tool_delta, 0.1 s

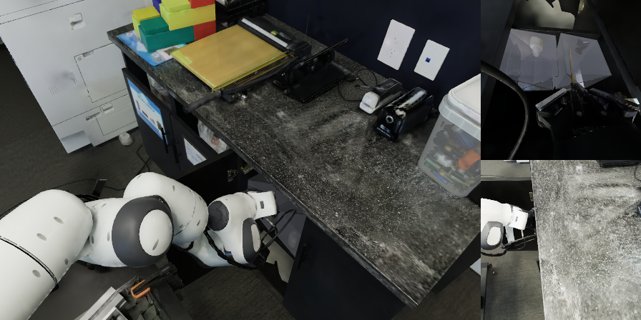R 101 949 647, 46 66 59, -74 -8 67, 6. Camera 763, 0 76 65, 100 0 0

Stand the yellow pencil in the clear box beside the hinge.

R506511508497496494494
